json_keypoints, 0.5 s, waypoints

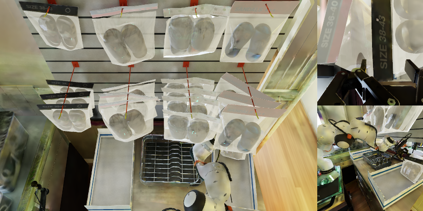R 787 -384 150, 42 -64 -64, -78 12 -62, 66. Camera -16 2 1504, 59 2 -80, 3 -100 0
{"arm": {"points": [737.1, -306.9, 227.4, 820.6, -389.0, 177.0, 753.4, -379.0, 123.5]}}

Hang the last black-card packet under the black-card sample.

{"arm": {"points": [745.5, -307.6, 220.0, 831.8, -388.9, 172.8, 764.9, -381.9, 118.1]}}
